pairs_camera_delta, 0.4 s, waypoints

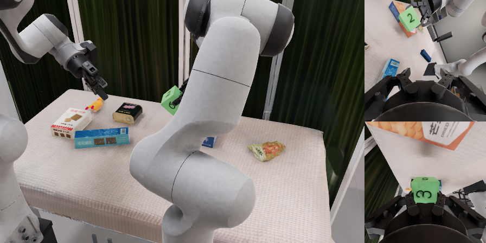R -18 -91 1254, -73 49 47, -10 60 -79, 56. L -266 -103 1143, 70 69 -16, 17 -38 -91, 85. Camera 777, 0 -83 -55

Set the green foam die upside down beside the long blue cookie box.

R: position x=-29 y=-11 z=-50 rotation rx=+3.1 ry=-9.1 rz=+21.0 grip=-41 | L: position x=+25 y=-3 z=+18 rotation rx=-15.9 ry=-6.1 rz=-15.3
